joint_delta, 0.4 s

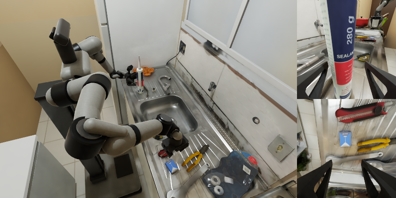R joints -16 102 -28 -133 -10 16 -62, 354 -366 149, 3 -12 -99, 98 18 1, 61. L joints -14 68 -63 -75 75 -66 -64, 346 270 106, 49 -87 1, -87 -49 1, 79. Camera 127 -670 854, 22 68 -70, 95 -30 0

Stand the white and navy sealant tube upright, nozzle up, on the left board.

R500500500500500500500501 L550618506433608450398502
